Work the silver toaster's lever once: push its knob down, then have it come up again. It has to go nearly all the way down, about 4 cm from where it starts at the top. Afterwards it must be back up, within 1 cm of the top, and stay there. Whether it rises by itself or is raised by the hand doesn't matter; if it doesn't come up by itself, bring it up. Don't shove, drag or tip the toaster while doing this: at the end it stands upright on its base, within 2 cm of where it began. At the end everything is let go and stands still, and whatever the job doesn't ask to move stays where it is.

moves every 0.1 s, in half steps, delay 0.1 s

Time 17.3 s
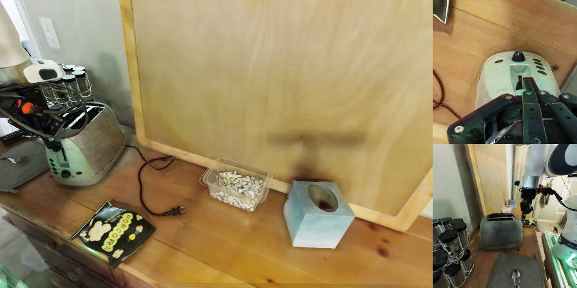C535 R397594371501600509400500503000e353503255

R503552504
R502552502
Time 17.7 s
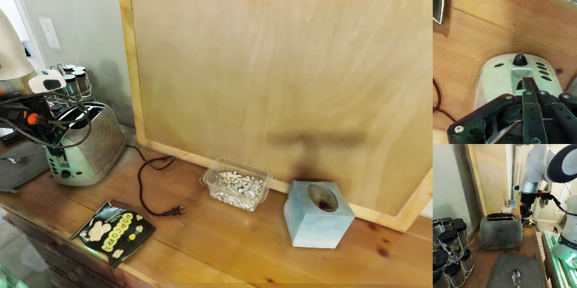C535 R397600371501600510400501503000e353502257

R502538500
R502536500
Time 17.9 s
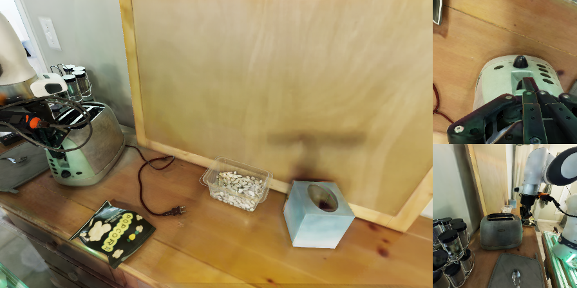C535 R397602371501600510400500503000e354502257

R502534500
R502534500
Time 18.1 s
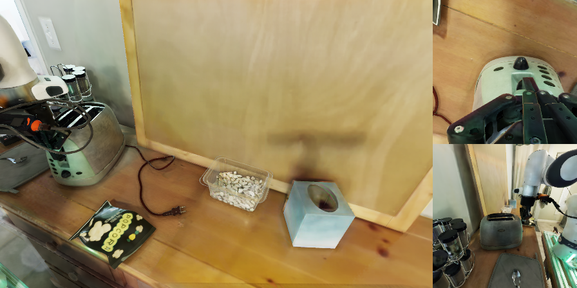C535 R397603371501600510400500503000e354501258

R502534500
R502528500
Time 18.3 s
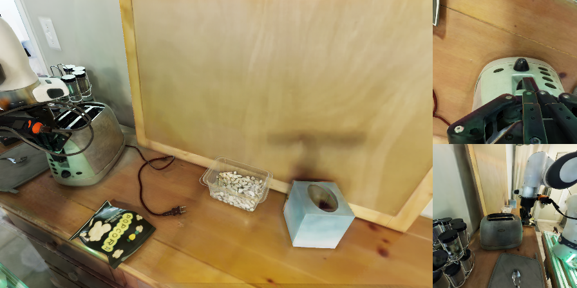C535 R397604371501600510400501503000e354501259

R502524500
R502518500
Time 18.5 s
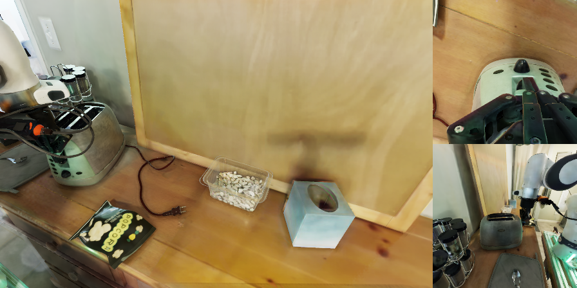C535 R397606371501600510400500503000e354500259

R502516500
R502516500
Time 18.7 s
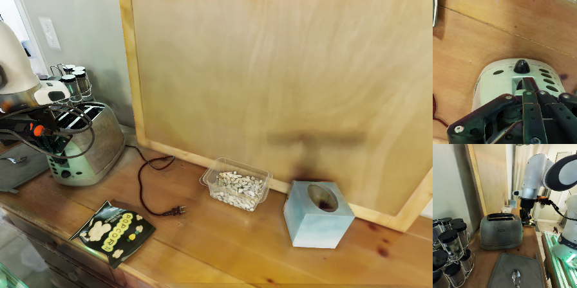C535 R397606371501600509400500503000e355500260

R502516500
R502514500
R502510500
